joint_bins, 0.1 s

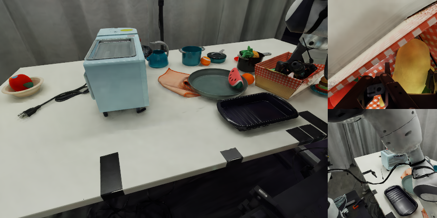R joints -30 25 -3 -128 21 159 -23, 482 -315 33, 16 2 -99, 48 87 9, 49. Camera 140 373 377, 73 -30 -61, -41 -91 -3

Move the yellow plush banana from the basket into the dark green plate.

128 127 128 127 128 129 127 25
